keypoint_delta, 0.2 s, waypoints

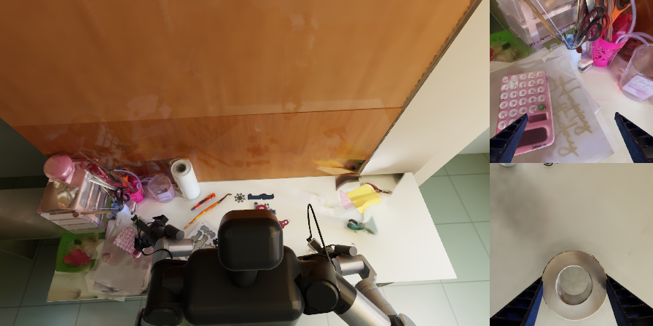R 293 1310 291, -32 88 36, 74 -1 67, 67. L -457 1148 376, -68 56 48, 58 0 82, 103. Camera 1353, -2 85 52, 100 2 0

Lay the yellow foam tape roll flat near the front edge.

R505515484530500526470501472 L500500500502500503497500496
